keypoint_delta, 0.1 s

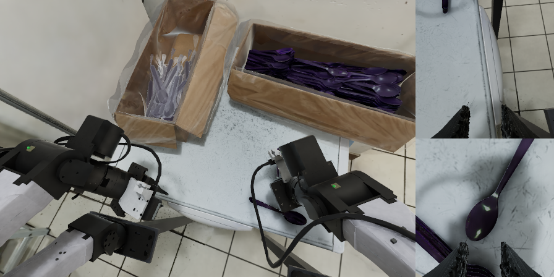R 143 540 54, -5 99 16, 94 -1 34, 27. L -162 459 25, 58 78 -22, -40 4 -92, 27. Camera 613, -10 93 34, 99 11 0

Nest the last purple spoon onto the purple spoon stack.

R500502526505487557501492522 L500500500502500504498500496
